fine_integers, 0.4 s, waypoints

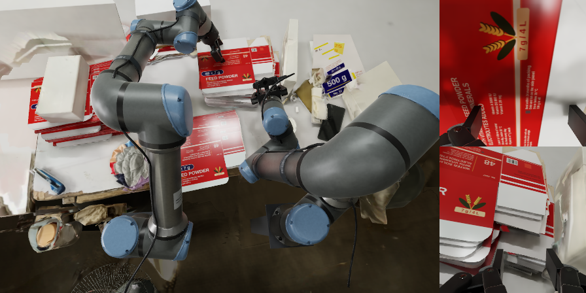R 530 -240 119, 78 -12 -62, 9 -95 30, 45. L 737 -71 92, 2 -43 -90, 100 4 0, 87. Camera 6 -18 979, 32 -2 -95, -6 -100 0
53023,-23963,11886,26126,3172,12277,4545,73661,-7103,9227,19283,20148,-4262,8717

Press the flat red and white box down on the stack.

52157,-24027,12392,26103,3151,12346,8592,73556,-7066,10058,19294,20170,-4315,8713
